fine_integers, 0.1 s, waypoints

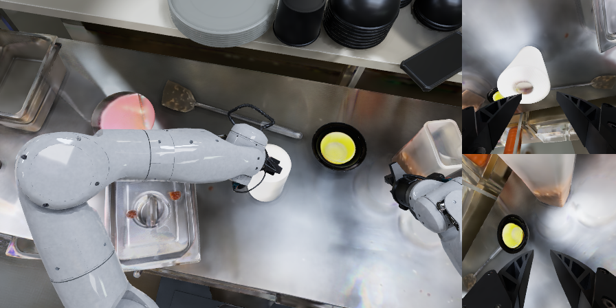R 464 -295 211, 45 8 -89, -67 -63 -39, 29. L 455 61 245, 40 -10 -91, 26 97 1, 71. Camera 87 45 1081, 40 9 -91, 22 -97 0
46387,-29503,21146,-25547,11901,-5581,2864,45495,6063,24467,3556,26942,-689,7110

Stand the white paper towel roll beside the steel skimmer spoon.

46421,-29550,21119,-25542,11920,-5604,2966,42960,6790,28520,3607,26824,-742,8980
